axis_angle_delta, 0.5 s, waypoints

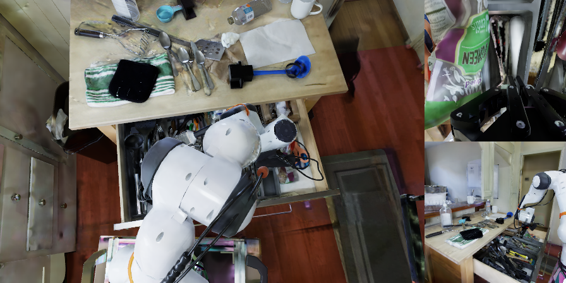R 459 -325 -132, 19 1 -98, -8 100 -1, 7. Camera 123 -124 933, 31 0 -95, 2 -100 0

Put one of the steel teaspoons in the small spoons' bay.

position: 0.9 -0.6 -0.7; rotation: 0.07 -0.73 0.68 1.8; gripper: 0.0
